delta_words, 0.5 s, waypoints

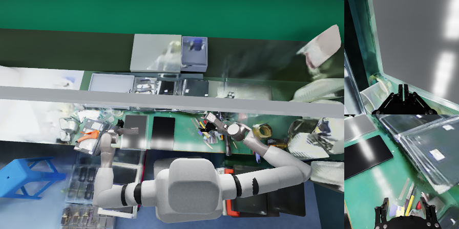R 189 1144 326, -58 72 39, 55 0 83, 70. L -378 1241 365, 1 83 56, -4 56 -83, 3. Camera 1258, -1 95 33, 100 2 0

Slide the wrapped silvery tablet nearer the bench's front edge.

R right 0 open 1 L right 3 up 14 near 4 tipaway 0 open 15
